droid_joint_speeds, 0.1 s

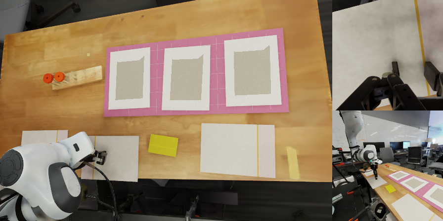R joints 25 21 5 -148 -3 173 44, 390 233 16, 5 7 -100, 22 97 7, 37. Camera 425 -196 706, 15 26 -95, 2 -96 -26

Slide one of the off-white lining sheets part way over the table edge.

[0.00, -0.08, 0.01, -0.15, 0.01, 0.06, 0.00, 0.57]
